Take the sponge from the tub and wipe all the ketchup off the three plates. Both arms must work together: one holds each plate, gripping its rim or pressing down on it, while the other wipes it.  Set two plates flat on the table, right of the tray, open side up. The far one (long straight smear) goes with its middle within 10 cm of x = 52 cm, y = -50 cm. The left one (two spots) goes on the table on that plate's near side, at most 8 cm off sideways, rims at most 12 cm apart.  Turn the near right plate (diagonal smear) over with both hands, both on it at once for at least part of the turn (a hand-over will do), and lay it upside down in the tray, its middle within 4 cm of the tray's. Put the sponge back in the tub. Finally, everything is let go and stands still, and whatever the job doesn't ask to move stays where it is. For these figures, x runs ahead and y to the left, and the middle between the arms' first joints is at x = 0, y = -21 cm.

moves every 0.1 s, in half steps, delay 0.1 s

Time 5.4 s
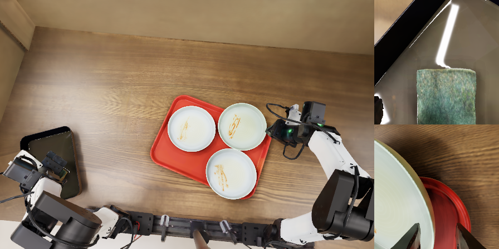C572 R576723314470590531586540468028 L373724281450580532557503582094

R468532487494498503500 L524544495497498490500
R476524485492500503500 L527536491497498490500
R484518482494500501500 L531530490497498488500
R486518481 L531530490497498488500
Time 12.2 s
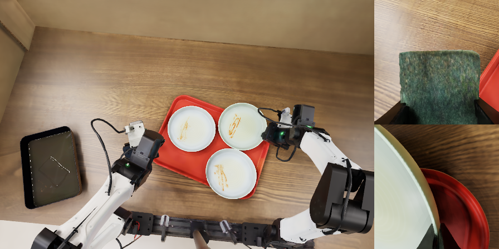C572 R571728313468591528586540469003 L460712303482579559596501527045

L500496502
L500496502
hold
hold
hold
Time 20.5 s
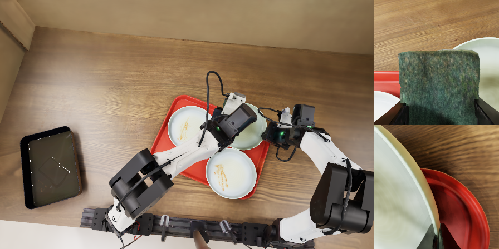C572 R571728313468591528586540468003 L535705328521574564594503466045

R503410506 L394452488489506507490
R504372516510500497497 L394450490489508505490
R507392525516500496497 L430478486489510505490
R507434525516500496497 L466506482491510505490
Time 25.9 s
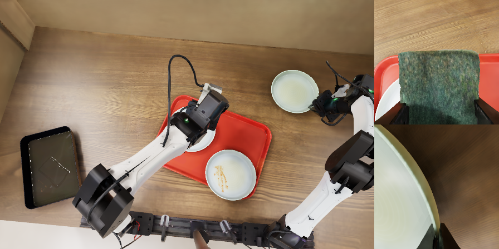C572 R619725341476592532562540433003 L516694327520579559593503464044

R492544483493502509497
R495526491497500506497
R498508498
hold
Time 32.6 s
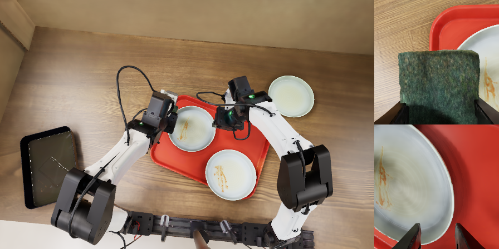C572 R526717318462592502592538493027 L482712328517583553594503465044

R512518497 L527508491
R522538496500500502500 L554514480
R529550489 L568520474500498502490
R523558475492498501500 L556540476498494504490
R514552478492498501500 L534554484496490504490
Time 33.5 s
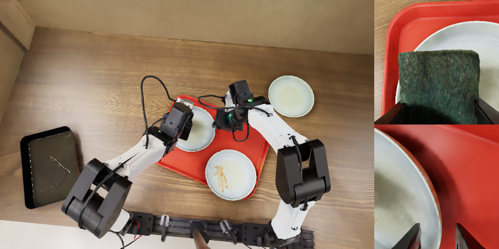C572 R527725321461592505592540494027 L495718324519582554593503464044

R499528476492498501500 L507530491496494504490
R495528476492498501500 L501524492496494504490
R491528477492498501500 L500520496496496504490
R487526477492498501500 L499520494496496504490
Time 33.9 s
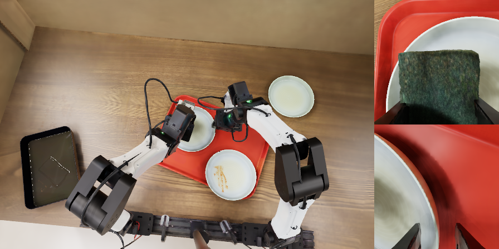C572 R526727321461592506592540494027 L497720324518582555593503464044

R489524477492500501500 L501518494496496504490
R494520479492500501500 L501518494496496504490
R500516478492500501500 L500514496
R502516478492500499500 L500508498
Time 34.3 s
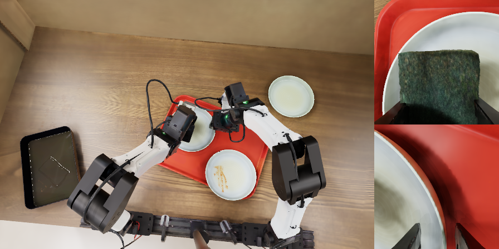C572 R525728321460592505592540495027 L497722323517583554594504465044

R502514478494500499500
R502514478494500501500
R504514479494500501500
R504510483
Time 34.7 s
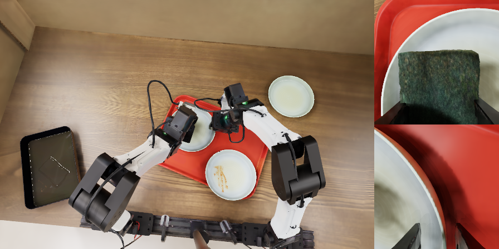C572 R524729320461592504592540494027 L497723323516583554594504466044

R503504490
R501502494
R502502496
R502500496
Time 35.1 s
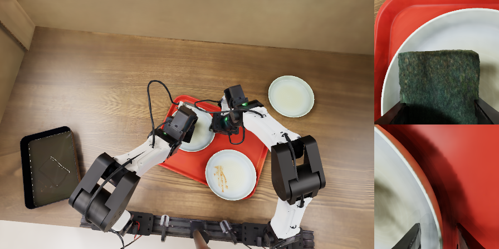C572 R524730318460592503591540494027 L496723323516583554594504466044

R504500496
R504500498
R504500498
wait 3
R502500500500500498472
R502500500500500498472
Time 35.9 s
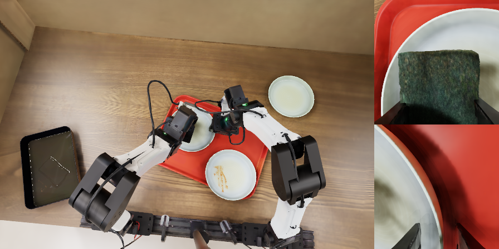C572 R524730318460592502591540493018 L497723323516583554594504466044

R501496506502500498491
R503496508
R503498508
R501496508
R501496508
R501496508
R501496508 L502520502
R501496508 L506540499
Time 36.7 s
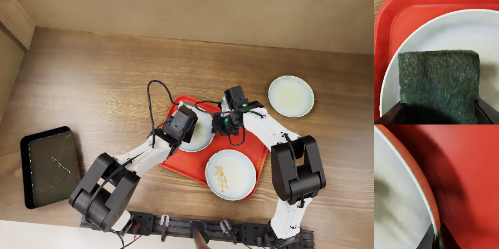C572 R524730317459591502591541493003 L497723323516583554594504466044

R501496508 L504550498
R501498506 L495554489
R500498504 L502538514
L514522539
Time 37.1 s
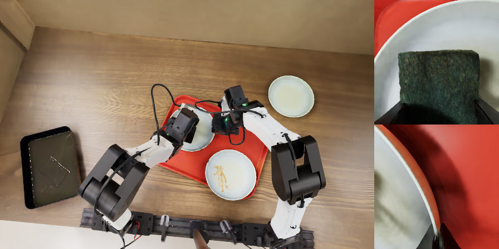C572 R524730318460592502591540493003 L498729324516582554594504466044

L521510542
L519512528
L505514491
L498512468
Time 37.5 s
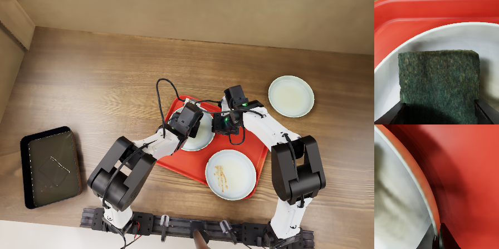C572 R525730318460592502591540493003 L502730329517582555594504466044

L485512439
L472512413
L471514425494500503490
L467516435494500503490
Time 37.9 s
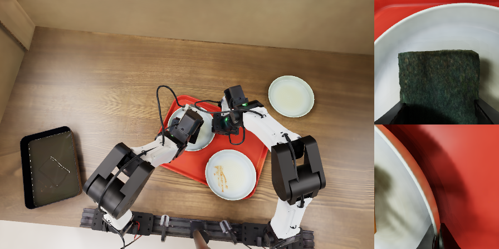C572 R525730318460592502592540493003 L501729323517581556594504465044

L462514444494498503490
L461514460494498505490
L468514481494498505490
L482512518494498505490
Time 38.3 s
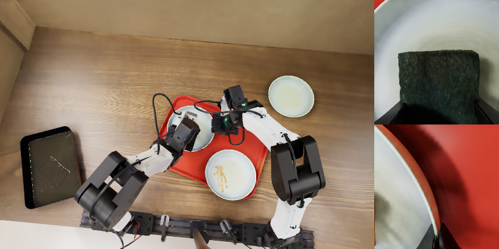C572 R524730318460592502592540494003 L499729317518581555594503465044

L491512543
L503510566
L512510575
L514512553
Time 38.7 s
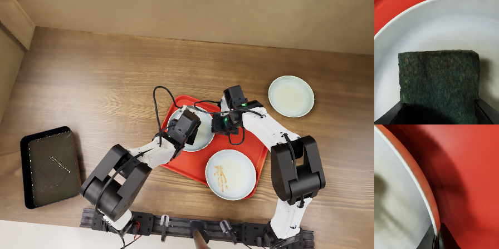C572 R524730318460592502592540494003 L500729324517582554594503466044

L514512533
L501514494
L494512468
L479512442
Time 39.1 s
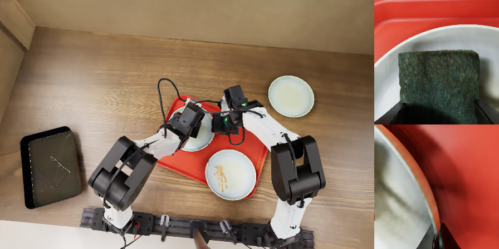C572 R524730318460592502592540494003 L503730329517582554594504466044

L468512415
L470514427
L465516438494498503490
L460514444
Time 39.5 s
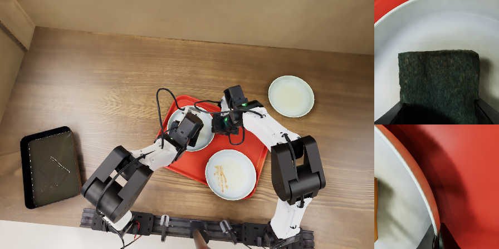C572 R524730318460592502592540494003 L501730321517582555594504465044

L459512460
L466514482496500504490
L480514518496500504490
L491512543496500504490
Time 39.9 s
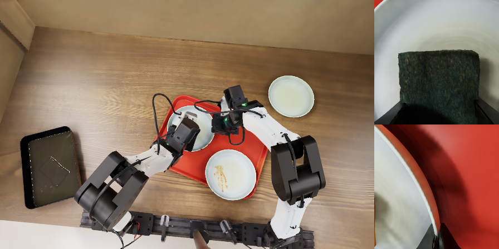C572 R524730318460592502592540494003 L499730317518582555594503465044

L491480541
L485452526
L485428514
L487414493506494497490
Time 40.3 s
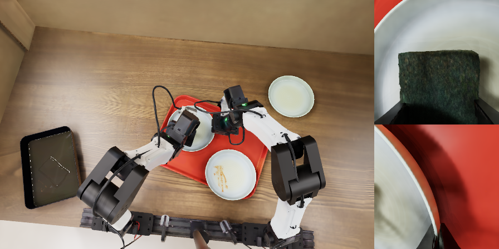C572 R524730318460592502592540494003 L497729320514585550594505465044

L491408475509486495490
L490414461509480495490
L488422447508474495490
L481432442506470497490
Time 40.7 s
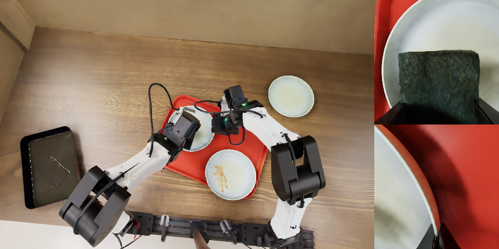C572 R524730318460592502591540494003 L496718313511586550595506468044

L477436440506468497490
R500476500 L476430430506464495490
R500452500 L473420421506460495490
R498408504 L477408416509456493490
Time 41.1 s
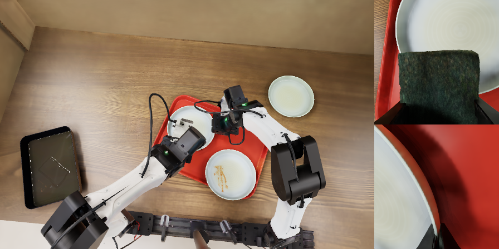C572 R525730317461592501592539493003 L492710298501589546597510478044

R494370517507500505497 L485398423515452488490
R487388528513500509497 L494408448516456484490
R483426528513500511497 L497428472518460482490
R487466513507500507497 L496446486514468484490
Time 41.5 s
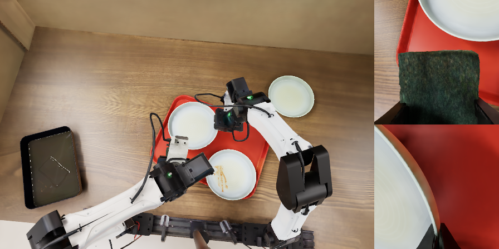C572 R526716317463593502593537493003 L489699283491589545599514492044

R490484503501500506497 L497456490513476489490
R490484503501500506497 L499460494513480489490
R490484503501500506497 L500464496511484489490
R491484505501500506497 L500466496511486489490
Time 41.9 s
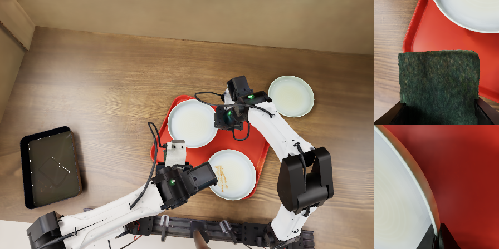C572 R526715318463593502593537493003 L488695279488588546599512502044

R491484505501498506497 L500466496509488491490
R491488505501498506497 L500466496509490491490
R494494501 L500466498509490491490
L500472502509492491490
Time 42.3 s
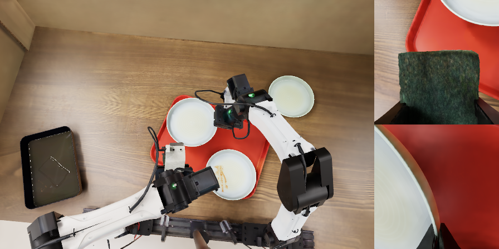C572 R525713319461592503592539493003 L488693277487588546599512506044

L501474506509494491490
L501476508509494491490
L501476508509496493490
L501478508509496493490
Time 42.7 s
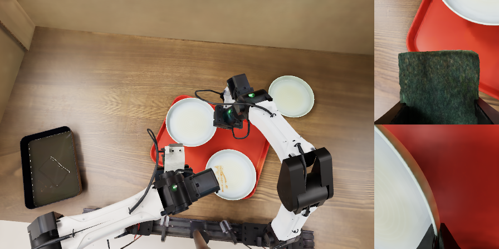C572 R524713318460592502591540494003 L488693276487588546599511508044

L499478508507498493490
L499482508508498495490
L499488506
L498496504
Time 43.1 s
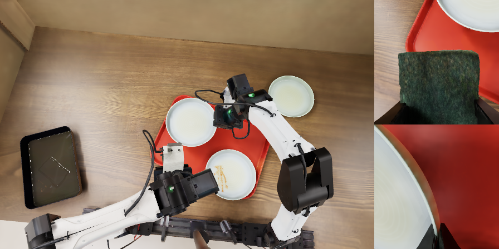C572 R524713318460592502591540494003 L488690277489587548599508509044

hold
hold
hold
R529502493500504500497
R559502483
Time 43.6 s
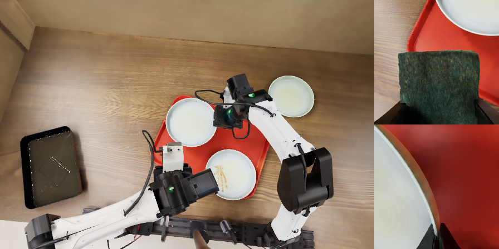C572 R524713318460592502591540494003 L488690277489586549599508509044

R581504473500506500497
R587504472500506500497
R583504469500504500497
R579506469498502502497
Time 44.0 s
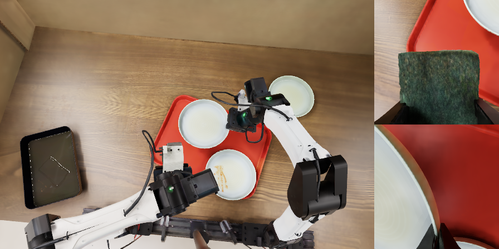C572 R537713316461592504591540490003 L488690277489586549599508509044

R581508467498502502497
R581508467498502502497
R579508465498502502497
R579506465
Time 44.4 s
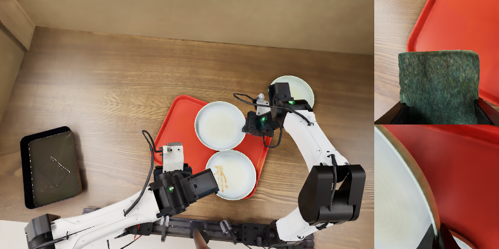C572 R551713313460592506590540486003 L488690277489586549599508509044

R579508465500500502497
R577508465500500502497
R577508465500502502497
R577508465
